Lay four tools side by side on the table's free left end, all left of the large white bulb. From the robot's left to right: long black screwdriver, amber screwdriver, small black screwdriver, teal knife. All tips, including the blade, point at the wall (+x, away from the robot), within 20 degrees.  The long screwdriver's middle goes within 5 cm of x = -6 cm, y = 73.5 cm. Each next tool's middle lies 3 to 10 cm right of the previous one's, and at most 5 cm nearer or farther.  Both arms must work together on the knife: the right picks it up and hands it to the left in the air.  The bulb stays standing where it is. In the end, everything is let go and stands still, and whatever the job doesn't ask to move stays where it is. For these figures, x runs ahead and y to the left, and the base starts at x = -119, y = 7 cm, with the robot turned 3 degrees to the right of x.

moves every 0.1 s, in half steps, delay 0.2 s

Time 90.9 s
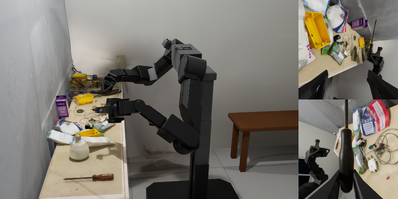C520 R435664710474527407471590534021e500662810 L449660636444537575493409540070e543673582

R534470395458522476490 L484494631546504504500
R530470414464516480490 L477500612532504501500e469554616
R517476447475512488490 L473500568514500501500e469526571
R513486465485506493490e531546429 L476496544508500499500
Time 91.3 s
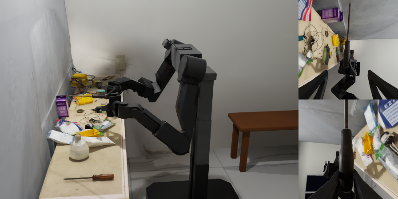C520 R441661688461507408494599510021e504683789 L445658664444504583500400505070e537692607

R505490484492502497490e522528456 L485494515
R501486494492502497490 L490490501
R500492502 L496494502
R500492504 L498494500
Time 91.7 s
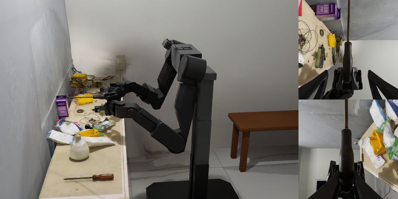C520 R443660681457501410500600501021e509691778 L441659672444500583499400500070e533695616

R500492504 L498494500
R500492504 L498494500
R498494504 L498496500
R498496502
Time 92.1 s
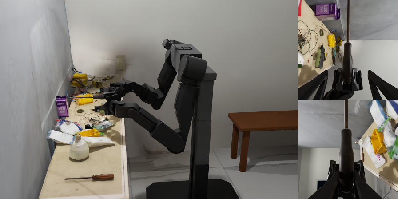C520 R443659681457501410500600501021e509691778 L441659672444500583499400500070e533695616

R500496500
hold
R500496500
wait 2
L493498511
L486498521
L474496540500502502500
Re509508485 L465498551
